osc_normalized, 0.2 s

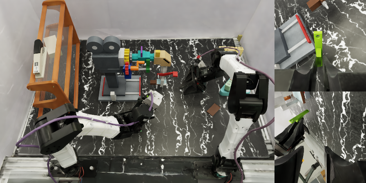R 332 -180 112, 0 81 -59, -17 -58 -79, 37. L 276 4 81, 88 -28 -38, -42 -83 -37, 8. Camera -172 -4 921, 52 4 -85, 2 -100 -4

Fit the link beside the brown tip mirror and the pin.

[0.000, 0.000, 0.000, 0.000, 0.000, 0.000, 0.13, 0.046, -0.077, 0.015, -0.148, -0.109, 0.136, 1.00]
